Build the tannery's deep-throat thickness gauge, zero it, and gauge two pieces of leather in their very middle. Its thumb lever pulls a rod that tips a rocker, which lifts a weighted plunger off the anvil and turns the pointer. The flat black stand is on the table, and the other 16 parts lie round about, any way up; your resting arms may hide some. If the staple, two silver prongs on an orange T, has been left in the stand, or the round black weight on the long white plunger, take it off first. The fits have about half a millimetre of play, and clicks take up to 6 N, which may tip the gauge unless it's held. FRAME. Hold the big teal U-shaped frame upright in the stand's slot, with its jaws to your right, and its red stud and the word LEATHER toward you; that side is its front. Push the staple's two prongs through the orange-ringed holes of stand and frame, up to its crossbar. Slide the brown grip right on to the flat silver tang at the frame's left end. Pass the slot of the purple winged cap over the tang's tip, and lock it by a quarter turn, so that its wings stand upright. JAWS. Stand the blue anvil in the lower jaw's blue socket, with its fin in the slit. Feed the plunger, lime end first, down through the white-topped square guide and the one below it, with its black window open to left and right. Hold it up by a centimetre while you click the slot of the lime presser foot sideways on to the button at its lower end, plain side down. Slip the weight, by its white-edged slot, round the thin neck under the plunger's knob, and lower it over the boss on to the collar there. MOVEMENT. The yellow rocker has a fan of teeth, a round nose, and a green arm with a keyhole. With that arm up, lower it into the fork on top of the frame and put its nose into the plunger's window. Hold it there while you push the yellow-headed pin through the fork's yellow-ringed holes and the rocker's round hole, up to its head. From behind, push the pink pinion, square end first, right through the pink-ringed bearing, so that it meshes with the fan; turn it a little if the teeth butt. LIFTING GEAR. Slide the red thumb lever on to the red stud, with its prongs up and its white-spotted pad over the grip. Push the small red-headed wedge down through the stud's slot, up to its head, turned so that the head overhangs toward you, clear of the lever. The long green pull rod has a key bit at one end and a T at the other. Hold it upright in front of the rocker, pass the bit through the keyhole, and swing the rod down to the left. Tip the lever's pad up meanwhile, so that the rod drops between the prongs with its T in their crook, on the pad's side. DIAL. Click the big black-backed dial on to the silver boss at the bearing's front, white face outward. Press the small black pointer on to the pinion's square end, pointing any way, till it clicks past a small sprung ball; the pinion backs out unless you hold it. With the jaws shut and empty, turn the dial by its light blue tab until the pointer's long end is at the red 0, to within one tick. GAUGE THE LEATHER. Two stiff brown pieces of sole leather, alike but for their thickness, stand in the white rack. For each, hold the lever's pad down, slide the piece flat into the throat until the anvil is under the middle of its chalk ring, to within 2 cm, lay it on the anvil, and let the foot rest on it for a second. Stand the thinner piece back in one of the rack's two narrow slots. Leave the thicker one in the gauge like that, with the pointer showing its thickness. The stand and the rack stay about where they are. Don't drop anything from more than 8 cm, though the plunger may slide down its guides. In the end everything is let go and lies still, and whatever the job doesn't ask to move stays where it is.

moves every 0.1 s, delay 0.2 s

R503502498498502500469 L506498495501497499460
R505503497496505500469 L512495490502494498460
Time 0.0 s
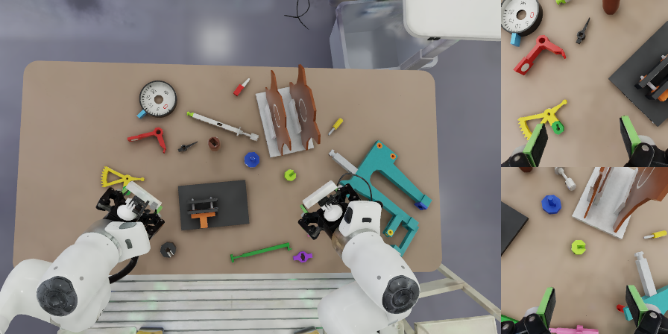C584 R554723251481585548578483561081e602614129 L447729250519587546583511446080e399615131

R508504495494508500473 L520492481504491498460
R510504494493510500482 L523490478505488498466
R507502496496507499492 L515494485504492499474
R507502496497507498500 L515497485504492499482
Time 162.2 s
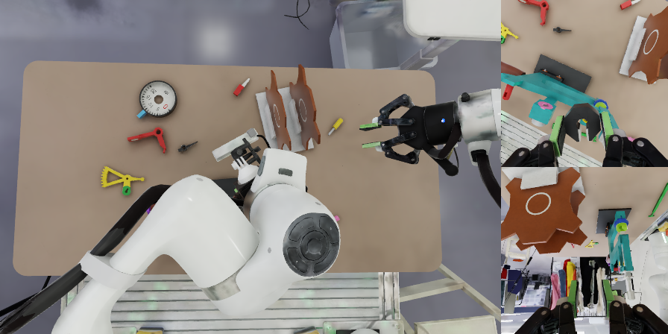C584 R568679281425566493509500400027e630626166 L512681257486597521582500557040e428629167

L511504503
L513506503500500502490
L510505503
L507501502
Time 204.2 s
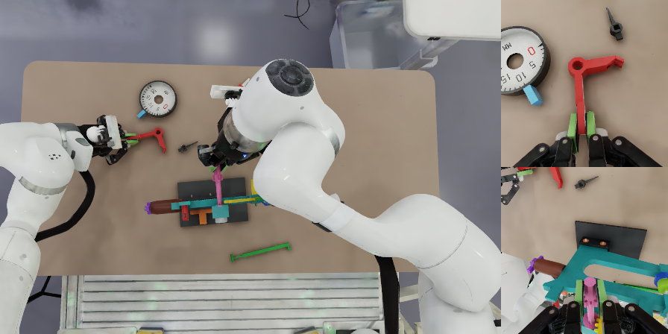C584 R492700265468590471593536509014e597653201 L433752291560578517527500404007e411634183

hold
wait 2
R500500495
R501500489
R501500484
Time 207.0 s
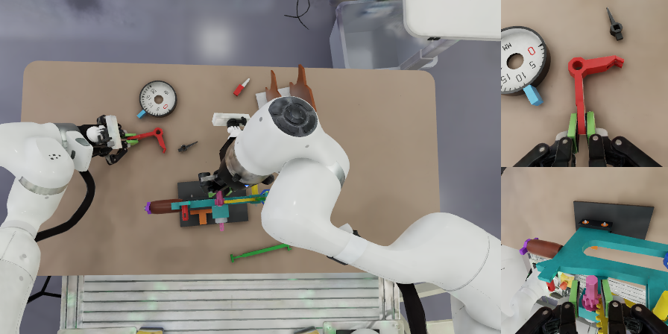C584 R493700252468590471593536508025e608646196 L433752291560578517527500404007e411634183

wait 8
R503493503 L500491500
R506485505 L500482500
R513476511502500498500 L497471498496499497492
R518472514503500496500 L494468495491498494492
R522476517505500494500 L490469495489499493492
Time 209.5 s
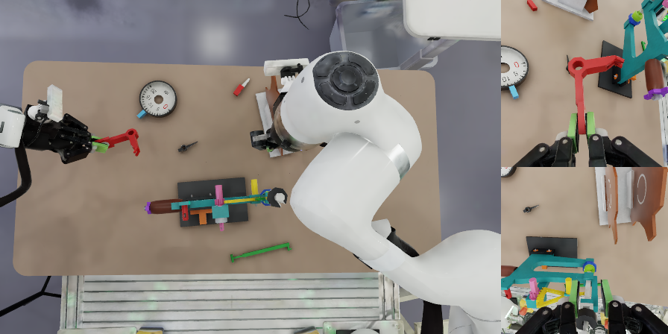C584 R525677277495600496599505514025e600639190 L427714278579560487527447419007e399629178

R509495507502500497500 L503485469487500496492
R508497507 L505486470488500496492
R504498503 L504488471489501497492
L505489468487501497492
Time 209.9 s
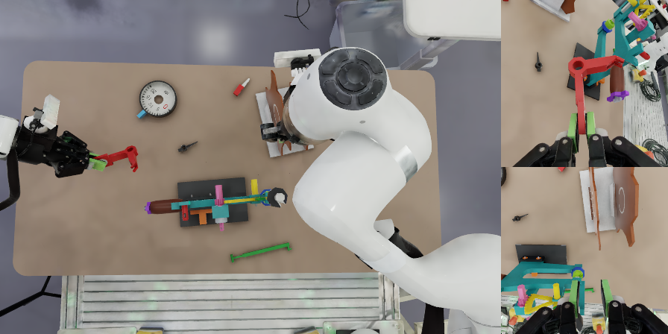C584 R530674280500600500599500514025e599638190 L428707266583552478523432430007e398627175

L505489470488501497492
L506489470488501497492
L507490467487502498492
L507491469488502498492
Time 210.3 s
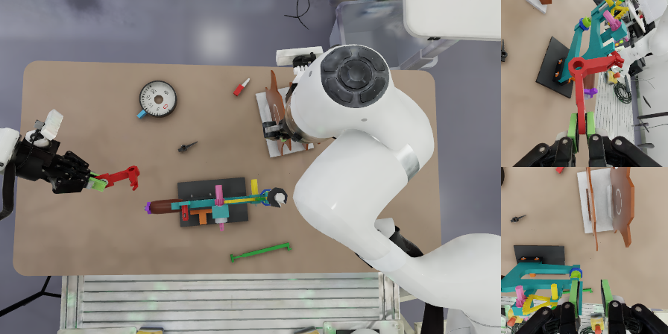C584 R530674280500600500599500514025e599639190 L431703254584543468519420443007e397625171

L508491470488502499492
L510490468487503499492
L511492470489503499492
L513493471488502499492
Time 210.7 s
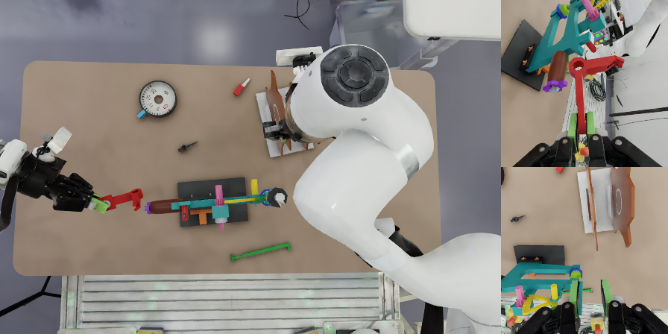C584 R530674280500600500599500514025e599639190 L434700243584535459516411457007e397623168

L515493469487503500492
L514495474489503499492
L519498479490503500492
L523500481488503500492
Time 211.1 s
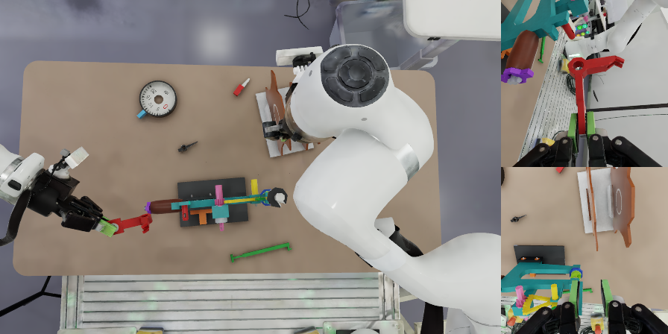C584 R530674280500600500599500514025e599639190 L441697230582525449514404475007e398622165

L531504487487505500492
L530507496488504501492
L521507501491503501492e503509517
L515503503494502500492e500507513
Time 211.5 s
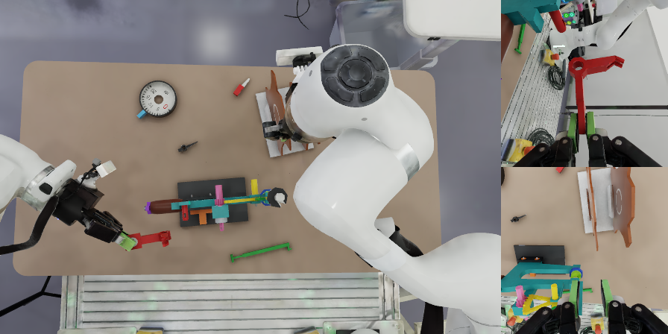C584 R530674280500600500599500514025e599639190 L450698224579517441514401490007e400623167

L511501504495502500492
L511503505495502500492
L511503504496502500492
L506501503
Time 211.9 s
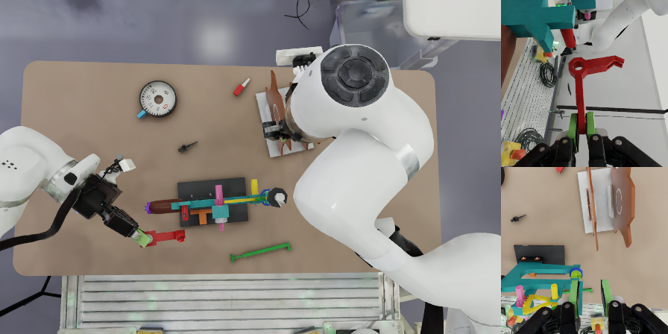C584 R530674280500600500599500514025e599639190 L457700226577511437514401499007e401626173

L501498504
L500499505
L500499507
L500499507
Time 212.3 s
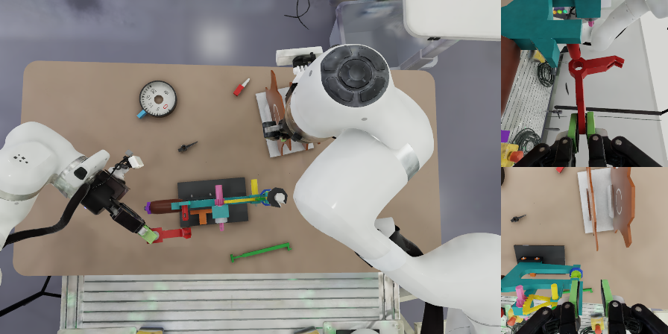C584 R530674280500600500599500514025e599639190 L459701228576511436515401500007e402628176

L500499506
L500499503
hold
hold
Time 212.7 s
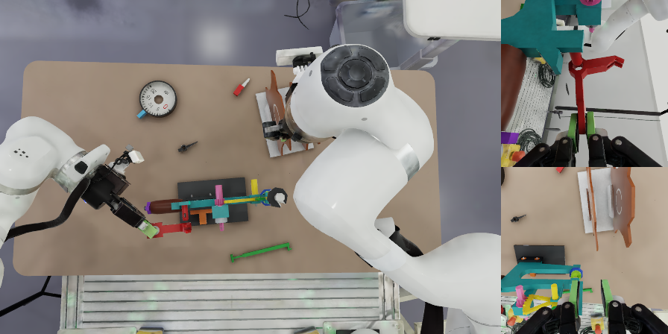C584 R530674280500600500599500514025e599639190 L459701230576511436515401501007e403629177

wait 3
L500499502
L500500504
L500500504
L500501504
L500500505
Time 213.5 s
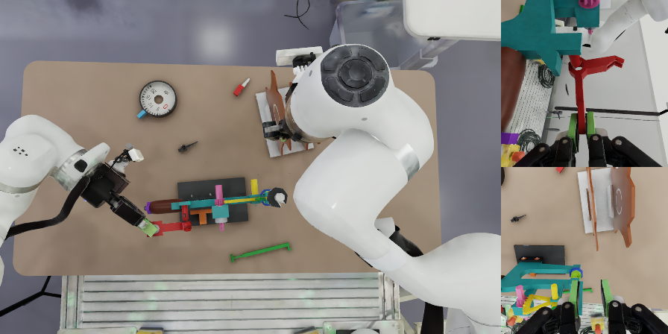C584 R530674280500600500599500514025e599639190 L459701231576511436514401501007e403629178

L499500507
L499500505
L500500502
hold
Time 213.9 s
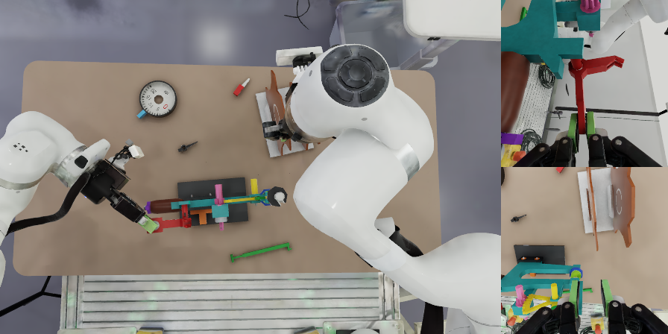C584 R530674280500600500599500514025e599639190 L459701233576511436514401501007e403630180

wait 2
L500500502
L500500504
L499500506
L499500506
L499500504
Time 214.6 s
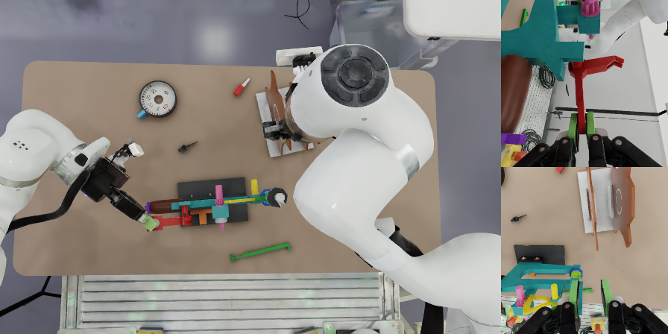C584 R530674280500600500599500514025e599639190 L459701234576511436514401501007e403631180

L500499501
L500500500
hold
L499500503
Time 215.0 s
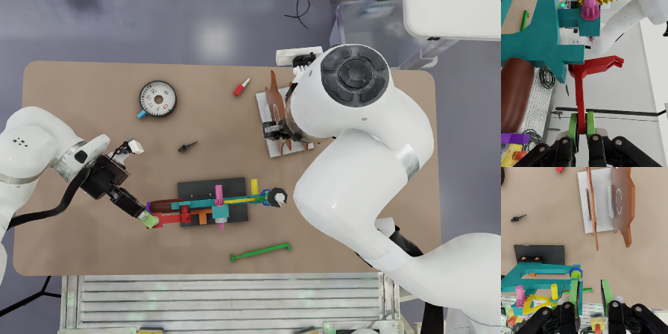C584 R530674280500600500599500514025e599639190 L459701235576510436514401501007e403632182

L499500505
L499500507
L499500507
L499499507
L499499507
L499500508
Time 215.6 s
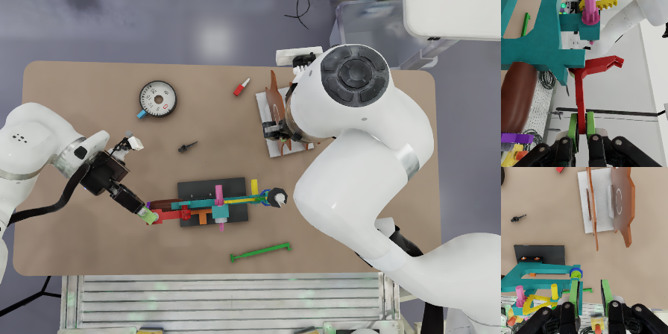C584 R530674280500600500599500514025e599639190 L458701238576511436514401501007e403633183

L499500508
L499500505
hold
hold
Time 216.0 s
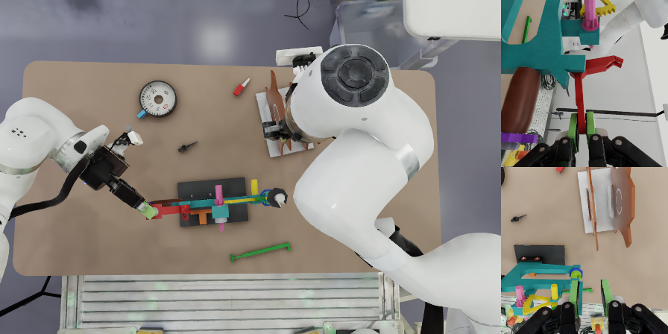C584 R530674280500600500599500514025e599639190 L458701240576510436514401501007e403634185

hold
L500500500500500500514
L500500500500500500511
L500500500500500500511
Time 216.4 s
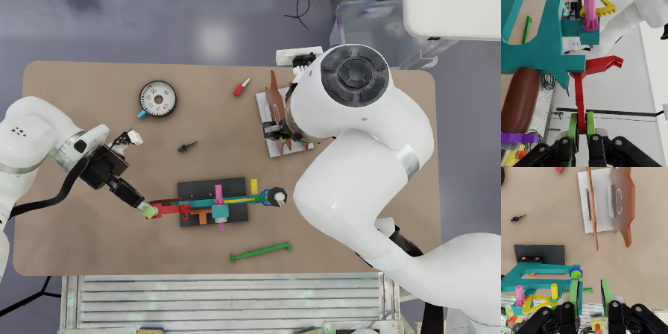C584 R530674280500600500599500514025e599639190 L458701240576510436514401501007e403635185

hold
hold
hold
hold
